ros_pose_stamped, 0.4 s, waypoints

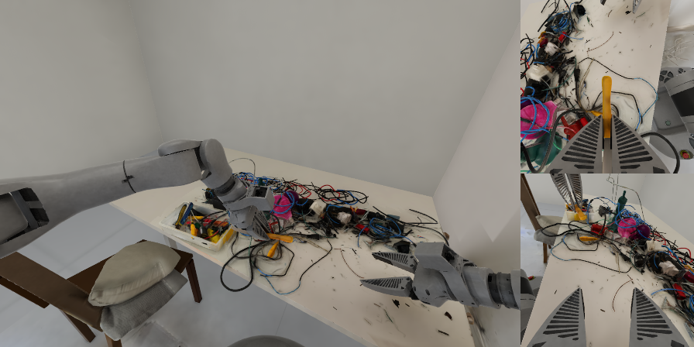R 261 -289 95, 61 51 -61, 74 -63 22, 84. L 362 3 125, 17 -43 -88, -93 24 -29, 12. Base. Camera -118 24 617, 87 0 -49, 0 -100 0
right_pose: {position: {x: 0.2613, y: -0.2893, z: 0.0954}, orientation: {x: -0.793, y: -0.420, z: -0.433, w: 0.092}}
right_gripper: {position: 0.0843}
left_pose: {position: {x: 0.3615, y: 0.0034, z: 0.1252}, orientation: {x: 0.573, y: -0.784, z: 0.232, w: 0.062}}
left_gripper: {position: 0.0118}
base: {forward: 0.0000, left: 0.0000, turn_left: 0.000}

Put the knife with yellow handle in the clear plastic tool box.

right_pose: {position: {x: 0.2618, y: -0.3898, z: 0.0868}, orientation: {x: -0.866, y: -0.237, z: -0.438, w: 0.050}}
right_gripper: {position: 0.0848}
left_pose: {position: {x: 0.4242, y: 0.1195, z: 0.1353}, orientation: {x: 0.631, y: -0.736, z: 0.241, w: 0.031}}
left_gripper: {position: 0.0000}
base: {forward: -0.0001, left: 0.0000, turn_left: 0.000}
